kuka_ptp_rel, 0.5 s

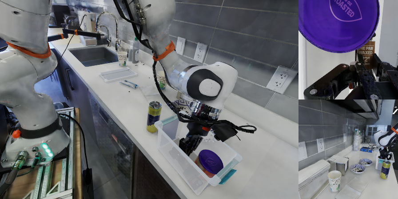R joints -28 25 5 -115 -24 122 -116, 461 -280 50, -36 -20 -91, -87 -27 40, 20. Camera 188 -511 514, 36 74 -56, 92 -38 9

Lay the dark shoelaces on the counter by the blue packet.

PTP_REL {A1 -4.98, A2 3.65, A3 2.54, A4 9.48, A5 11.42, A6 -13.80, A7 -13.85}
GRIP(0.0)
